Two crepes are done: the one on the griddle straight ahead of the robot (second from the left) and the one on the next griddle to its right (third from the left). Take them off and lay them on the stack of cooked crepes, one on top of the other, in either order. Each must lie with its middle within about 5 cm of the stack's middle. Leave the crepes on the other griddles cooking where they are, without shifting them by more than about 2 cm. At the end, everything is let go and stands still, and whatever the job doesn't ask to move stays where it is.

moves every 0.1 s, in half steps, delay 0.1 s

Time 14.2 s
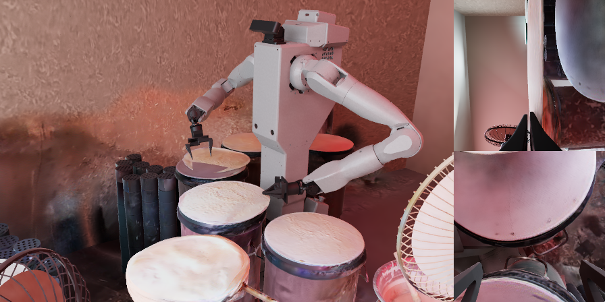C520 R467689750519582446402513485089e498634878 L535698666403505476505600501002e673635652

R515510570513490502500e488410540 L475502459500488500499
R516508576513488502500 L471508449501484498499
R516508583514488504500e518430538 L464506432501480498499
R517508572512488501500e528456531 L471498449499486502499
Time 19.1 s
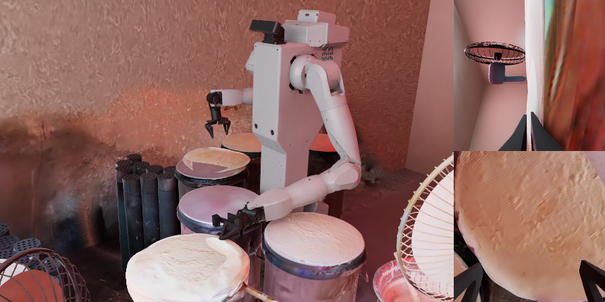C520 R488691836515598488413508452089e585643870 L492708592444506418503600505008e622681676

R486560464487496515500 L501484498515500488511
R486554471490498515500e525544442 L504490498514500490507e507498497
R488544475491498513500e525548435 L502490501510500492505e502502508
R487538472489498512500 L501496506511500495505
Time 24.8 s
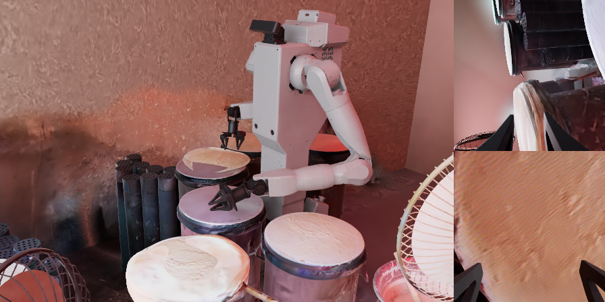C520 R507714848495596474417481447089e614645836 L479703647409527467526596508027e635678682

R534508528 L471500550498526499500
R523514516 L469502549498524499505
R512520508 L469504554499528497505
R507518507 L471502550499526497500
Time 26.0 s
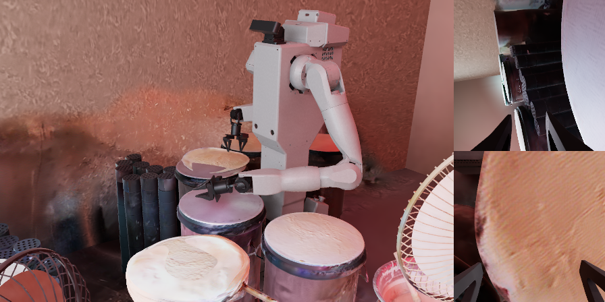C520 R509719849495596473416481449089e615646834 L462704681407529521528596490033e621679670

R482496488 L468500551501524498500
R478494486 L464494550500524500500
R473496479 L462498556500528500500
R472496477 L467500550500524500500
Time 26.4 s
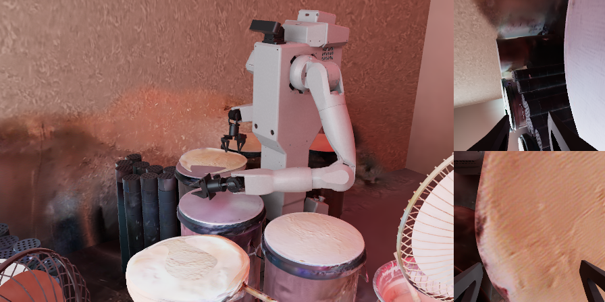C520 R506719847495596474416482449089e613646836 L457705694413531539527595485035e612679668

R470498473 L465494549500524500500
R469498474 L464498558500528500500
R471496478 L467500553500524500500
R469494474 L464494550500524500505
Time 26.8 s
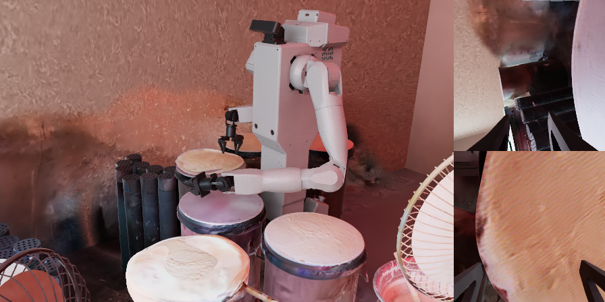C520 R502719842495596473416481449089e611649836 L452706703421532552525595481035e603680666

R469496474 L464496558500528500505
R472496477 L465496551500524500500
R471494476 L463492552500524500500
R471494476 L464496558500528500500e421484485
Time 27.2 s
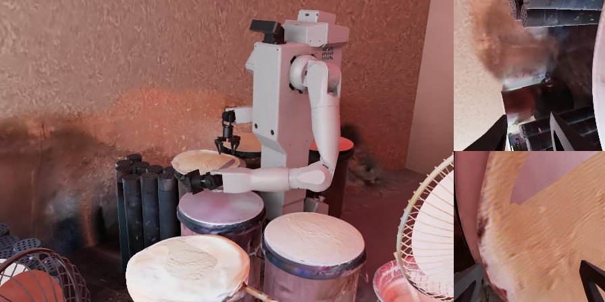C520 R497718838495596473416481448089e607652837 L446706714432533566522594476039e591679666

R471496476 L464496553500524500500e424480480
R469494474 L460490548499526502500
R469494474 L458490549501528503500
R472494477 L460492545500524500500
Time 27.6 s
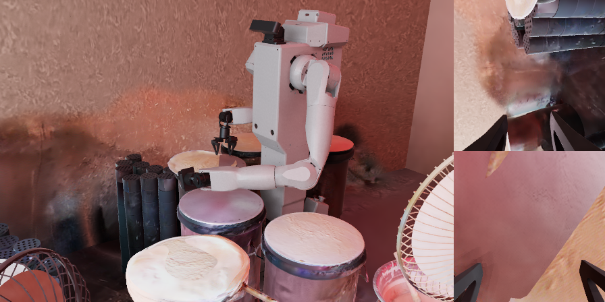C520 R493718833495596473416481448089e603656837 L440707727448533579517594472039e575676665

R471494476e477510516 L464494558500524500505e411462486
R471494476e474510517 L463496562500528500505e400452481
R473494479 L467502553498526499500e402450485
R468494476 L457504546497526501500e397450503
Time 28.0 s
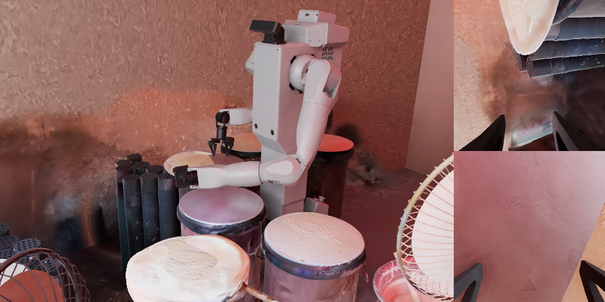C520 R489718829495596473416481448089e600658838 L437709738462534586514594469043e561671665

R467494470 L455508549499526502500
R473494475 L467508535499516502500
R486478488 L484528530500508500500e447470510
R498464499 L503558531501508498500e454472510
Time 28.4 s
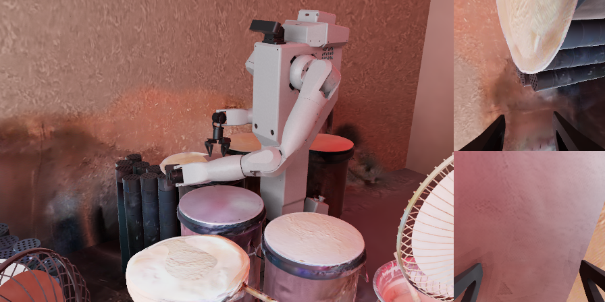C520 R484716825494596473417481448089e596661838 L430709749475530592508595471043e544663668

R502470501 L497556505494504498500
R502458516 L483518496
R505440521 L489504502502500504500
R504424527e503468550 L494510508501502503500e471476497
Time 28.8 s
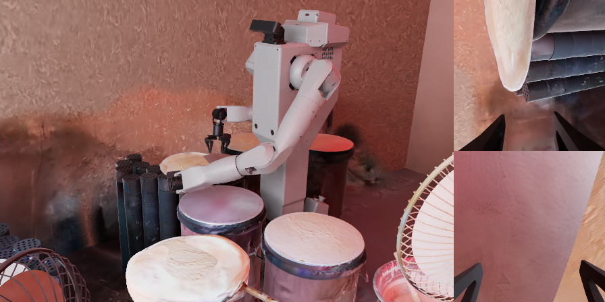C520 R485708827494596472417480448089e596658841 L430719749477533592508594468043e540661669

R503450517e500476539 L498514506e472472488
R504454519 L492502494
R503446524 L482486488
R502440523 L490490493
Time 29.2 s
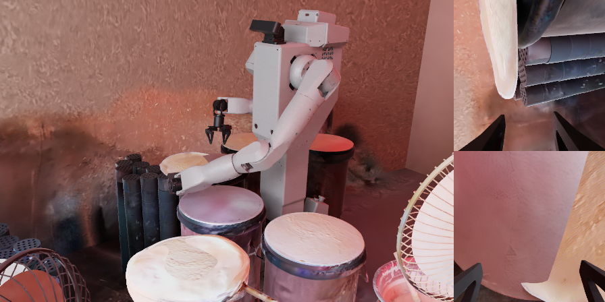C520 R485697831494596472417480449089e597654848 L431722750479535591508594466043e536658668

R500450524 L497496498e488484489
R501474510 Le486482488
R502480508 L499502494
R502476511 L492494494
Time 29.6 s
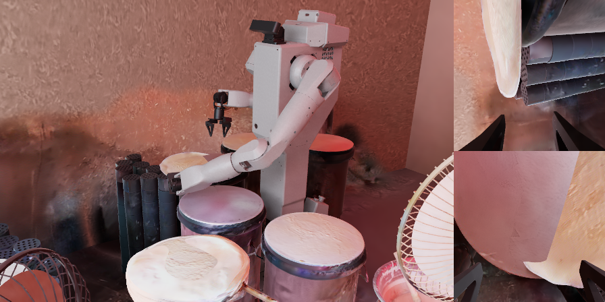C520 R486690835494596473417480448089e597651852 L431722751478534592508594467043e535656667

R501474513
R501480513 L503504502
R502484508
R501486506e496500502
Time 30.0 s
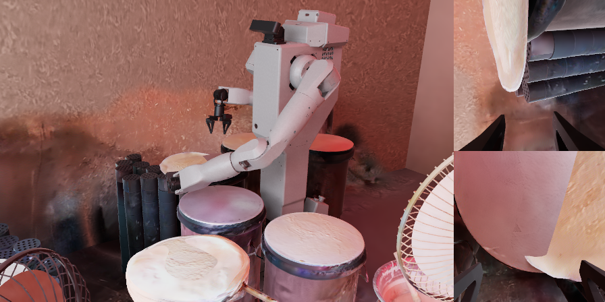C520 R486686837494596473417480448089e597649854 L430721750478534591508594467043e535656667

R500486507e496502502
R499484504 Le493492496
R499486504 Le493492496
R501492503
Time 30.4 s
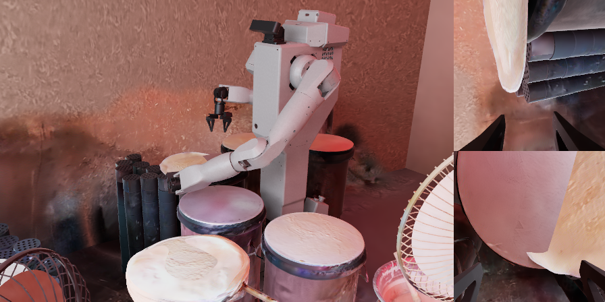C520 R486684838494596473417480449089e597649855 L430721750478534591508594467043e534655666

hold
hold
hold
hold
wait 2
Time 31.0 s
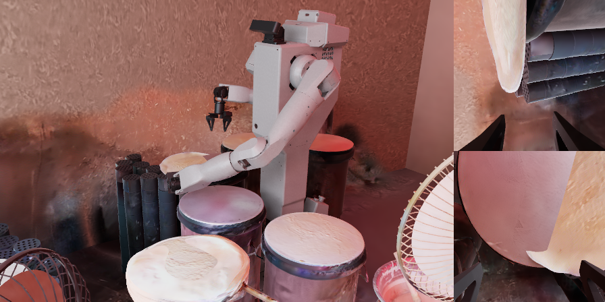C520 R486683839494596473417480448089e597648855 L430721750478534591508594467043e534655666

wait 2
L508500510
L514500519
L527502535
L533504544
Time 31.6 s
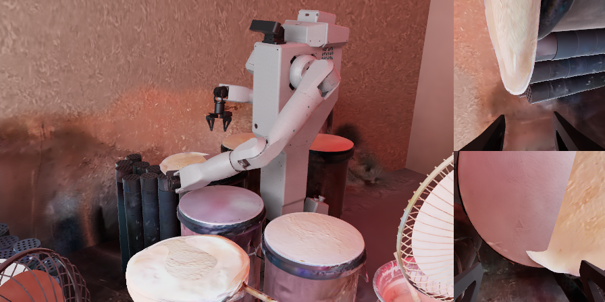C520 R486683839494596473417481448089e597648855 L431719754477533591506594467043e535655666

L541508547
L542508545
L534506535501500498490
L525506524501500498490
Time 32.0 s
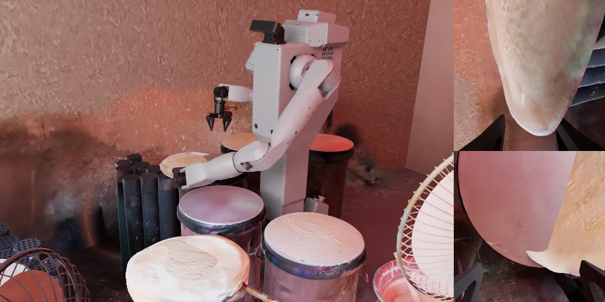C520 R486683839494596473417481448089e597648855 L437720763478533592507594468041e537658666

L512506511499500497462
L506506499498500499468
L505504496498500499483
L507520493491502499493
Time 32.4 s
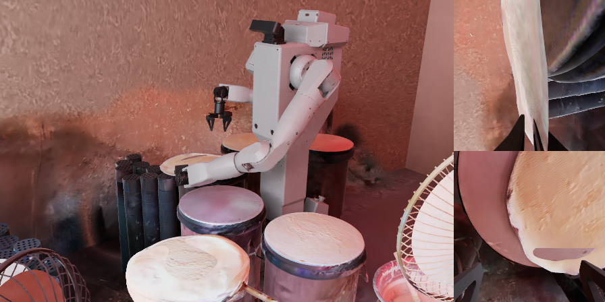C520 R486683839494596473417481448089e597648855 L438717766477528593508596473007e538659667

L508526491491502499495
L508526491491502499495
L508524491491502499495
L508504491497502501495
L506484492503502502495
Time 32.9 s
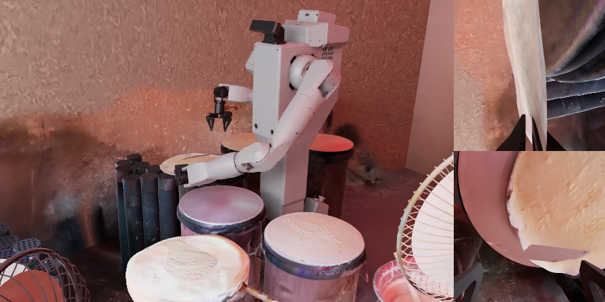C520 R486683839494596473417481448089e597648855 L438716766477529593507596472006e539659666

L507450493516502506495
L503420495527500506495
L501402498536500507496
L497396501539500507500
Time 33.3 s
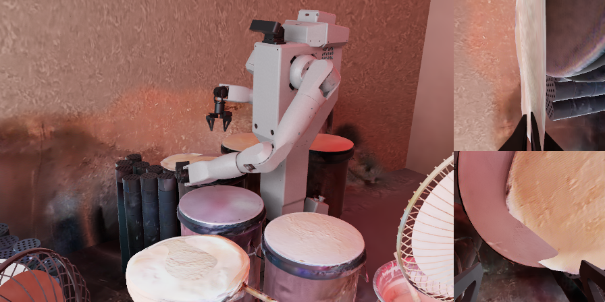C520 R486683839494596473417481448089e597648855 L440710765478521595504598479003e541659664

L496420502531500504500
L491444506521498502500
L491460506513498502498
L491460506513498502498
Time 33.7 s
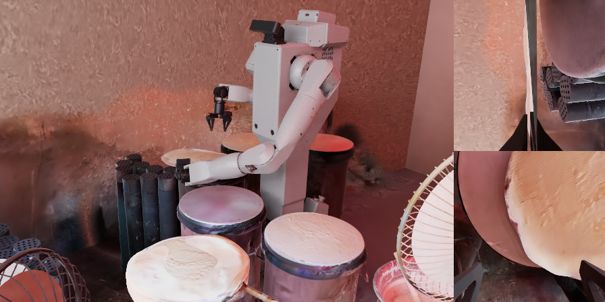C520 R486683839494596473417481448089e597648855 L441704764478514597502599486003e542659662

L493460507516498501498
L491462506516498501498
L492470504511498502498
L496482502
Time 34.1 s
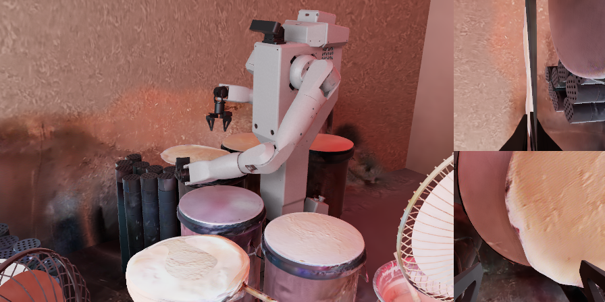C520 R486683839494596473417481448089e597648855 L440701765477509597502600491003e542659662

L499490502
L497492501
hold
hold
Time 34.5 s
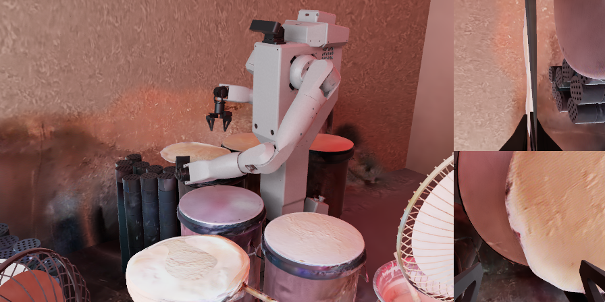C520 R486683839494596473417481448089e597648855 L440699765477507597501600493003e542659662

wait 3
L506498484500494500498
L510498468500490500498
L521500444499482497498
L527508427497478498498
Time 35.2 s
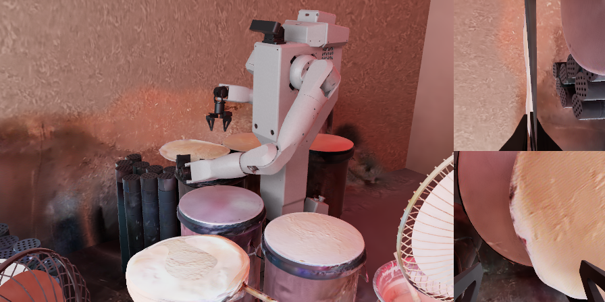C520 R486683839494596473417481448089e597648855 L441697761470506595501600494002e547659657

L531508425498478499498e568502438
L530508426498478499498
L530504426498476499498
L532500427500476500498
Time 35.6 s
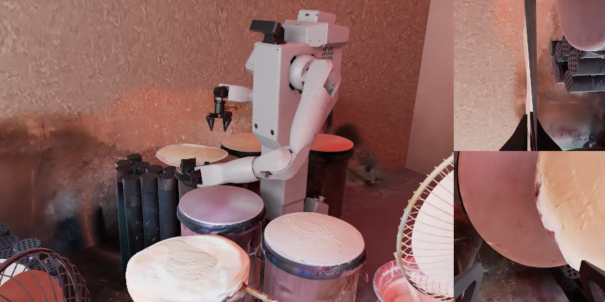C520 R486683839494596473417481448089e597648855 L445697748457506590502600494002e558660648

L526506447499484497498
L526508447499484497498
L525502442498480499498
L529492432500476500498
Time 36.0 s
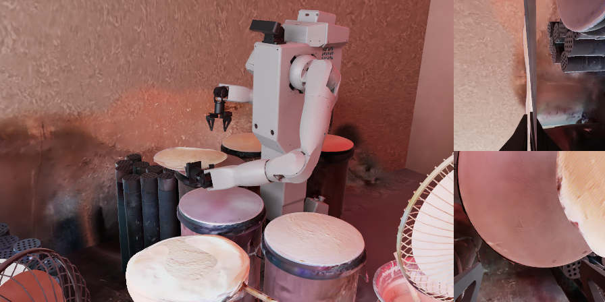C520 R486683839494596473417481448089e597648855 L449696737444506583503600494002e570660641

L526506447498484499498
L527510446498484499498
L526502440498480499498
L530496434500476500498e572500483
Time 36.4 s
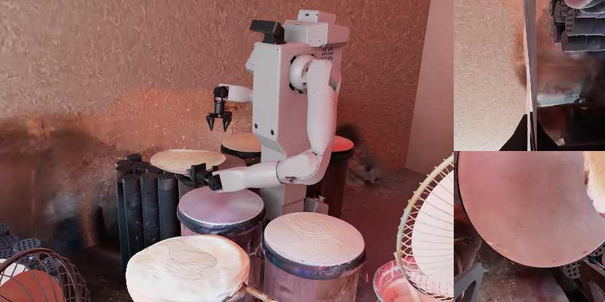C520 R486683839494596473417481448089e597648855 L453694724432505573502600495002e582659636

L524506446499484497498e556500489
L528514451499484497498
L531512446499480497499
L532502437500476500499
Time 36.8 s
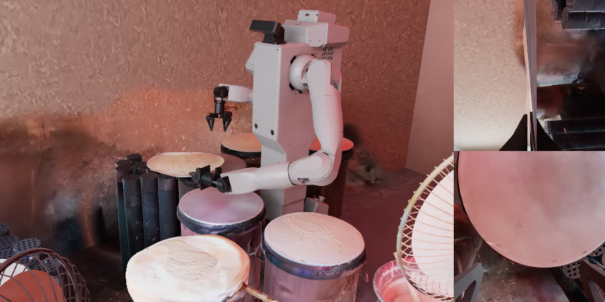C520 R486683839494596473417481448089e597648855 L456695714423505564503600496002e591658633

L525506449498484499499
L525508449498484499499
L525502442500480500499
L529496432500476500499
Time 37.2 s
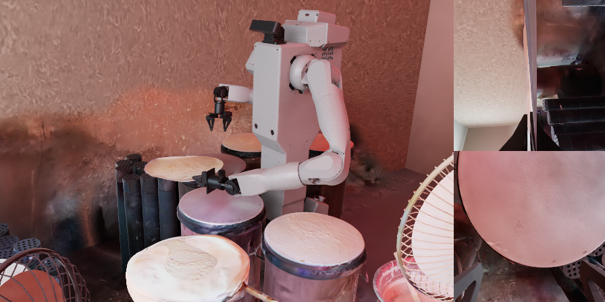C520 R486683839494596473417481448089e597648855 L460694701414504551503600497002e601656631

L525508452499484497499
L528512451499484497499e545496501
L526504443500480500499e549496502
L532504435500476500499
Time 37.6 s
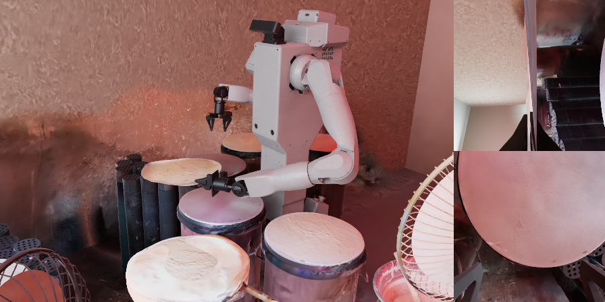C520 R486683839494596473417481448089e597648855 L464694691408504540503600497002e608655630

L527512456499484497499
L526510455499484497499
L525500445500480500499
L527496431499476502499
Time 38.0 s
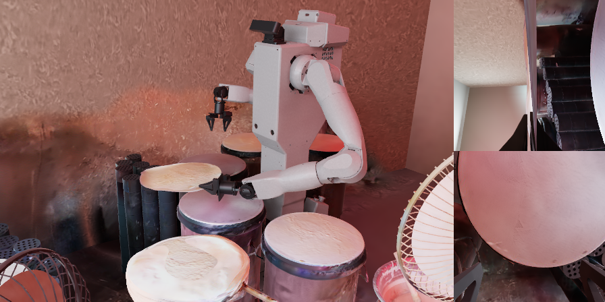C520 R486683839494596473417481448089e597648855 L469695679403504525504600498002e617653629

L523504451498484499499
L524508453498484499499
L527504446500480500499
L530502434500476500499
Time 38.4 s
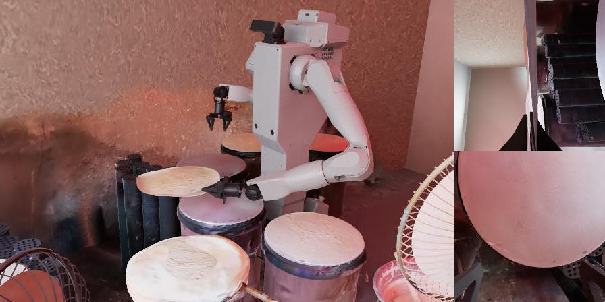C520 R486683839494596473417481448089e597648855 L473694667401504510504600499002e622651629

L522504452498486499499
L523504455498486499499e527496506
L525502445500480500499e530498508
L532506435501474498499
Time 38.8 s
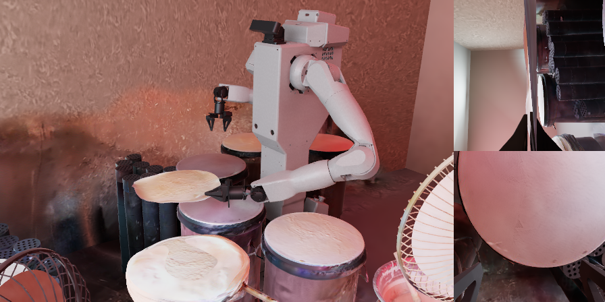C520 R486683839494596473417481448089e597648855 L476693654400503496503600498002e627649629

L524510461501484498499
L524508461501486498499
L523500443500480500499
L528498430497476501499
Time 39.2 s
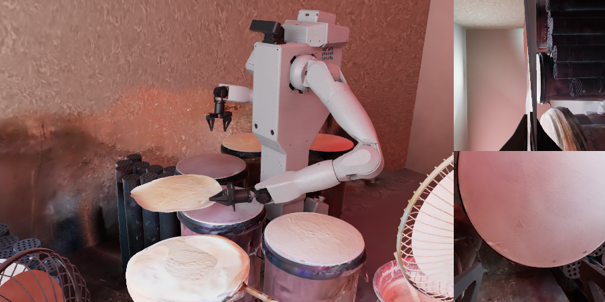C520 R486683839494596473417481448089e597648855 L481695646401504484504600501002e631649630

L521502454498484499499
L520504456498484499499
L525508445501480498499
L530504431500476500499
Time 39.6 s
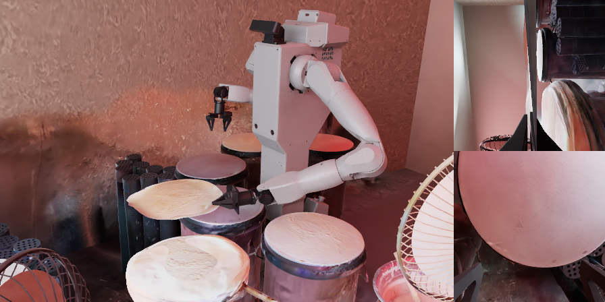C520 R486683839494596473417481448089e597648855 L485694633405503468503600501002e633647630

L521504454498484499499
L523504455498484499499
L525504445500480500499
L527502431498476499499e516508516
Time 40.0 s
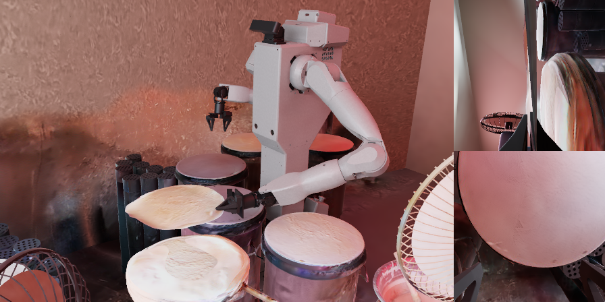C520 R486683839494596473417481448089e597648855 L489694621411503455503600502002e636647631

L520504456498486499499e513510513
L522510460501484498499
L526518457503482499499
L528512440501476498499
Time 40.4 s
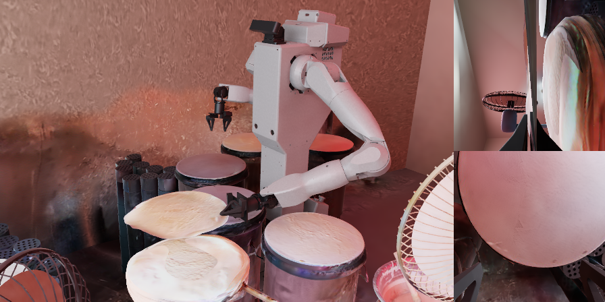C520 R486683839494596473417481448089e597648855 L494694610418503443503600502002e637648632

L517504456498484499499
L515504457500486500499
L517508449499484502499
L525512435500478500499e500524524
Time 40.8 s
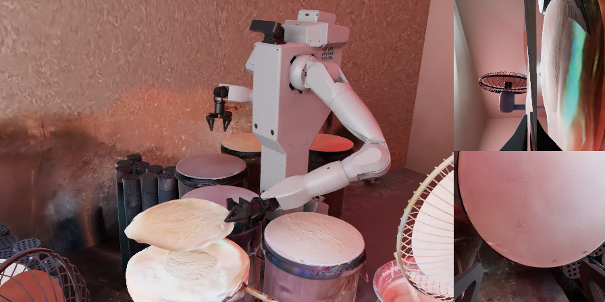C520 R486683839494596473417481448089e597648855 L497695600425503434502600502002e638649634

L519514457501486498499e503522524
L520522467501488498499
L521526458501486498499
L524524446500482500499
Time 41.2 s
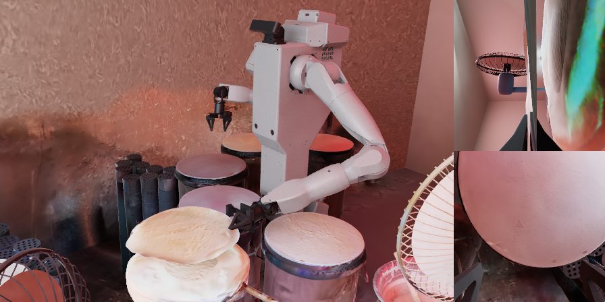C520 R486683839494596473417481448089e597648855 L502698587434503425503600502002e637653637

L517512453500486500499
L511510466500490500499
L507514476500492500499e492520519
L506512477499494502499e493522522
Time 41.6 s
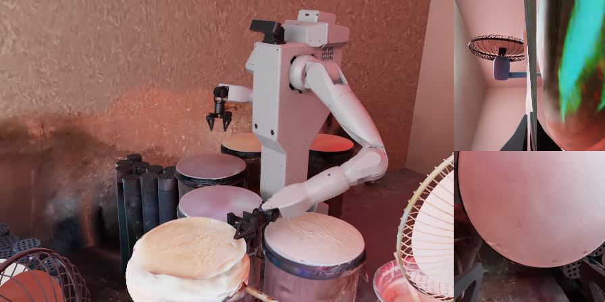C520 R486683839494596473417481448089e597648855 L506700578442503419502600503002e636655639

L506516484500494500499
L506518492
L504512493500498500499
L502506494
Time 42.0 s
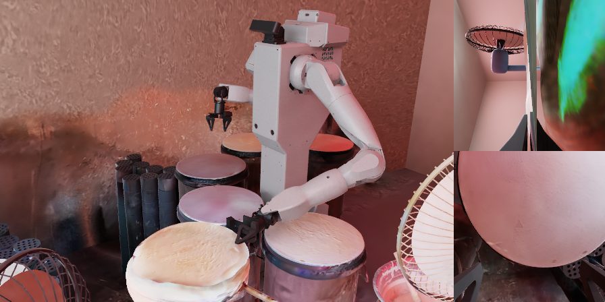C520 R486683839494596473417481448089e597648855 L507702575445503417502600503002e635658641

L501508496498498499499
L498514499e493518517
L498516499e494520520
L498512503
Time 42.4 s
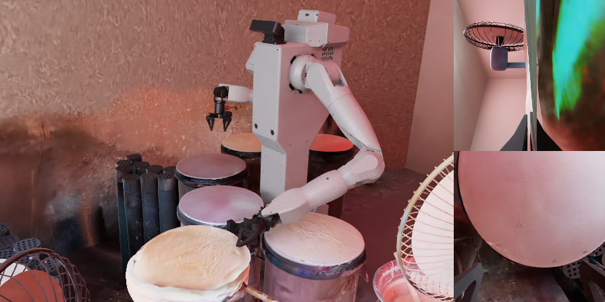C520 R486683839494596473417481448089e597648855 L508703573446503416502600502002e634659642

L498510506
L498506506
L497502505
L498502503
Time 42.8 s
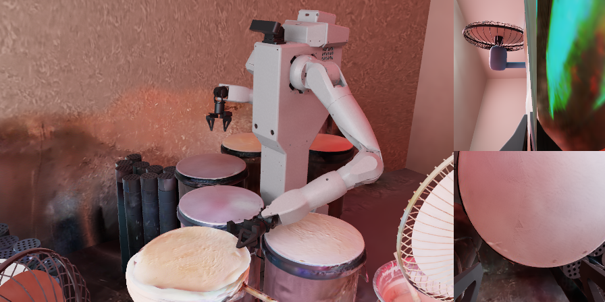C520 R486683839494596473417481448089e597648855 L508704573446503416502600502002e634660644

hold
hold
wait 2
L500496500506498499514
L499490502509498497511
